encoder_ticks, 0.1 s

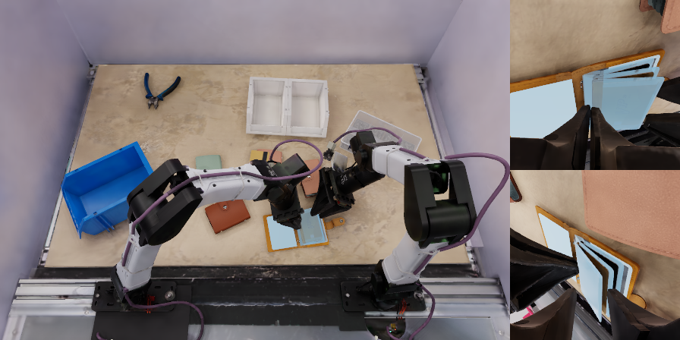R joints 7 98 51 -44 -44 -1, 213 -160 44, -10 68 -73, 9 -72 -69, 30. L joints -58 117 79 -31 9 -67, 185 -102 23, 4 -38 -92, 12 -92 38, 0. Camera -162 10 959, 48 0 -88, 0 -100 0
2123,3165,2630,1548,1551,2034,30,1391,3380,2949,1695,2145,1287,0

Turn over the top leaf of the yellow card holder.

2131,3162,2633,1554,1550,2053,30,1391,3380,2948,1695,2145,1287,0
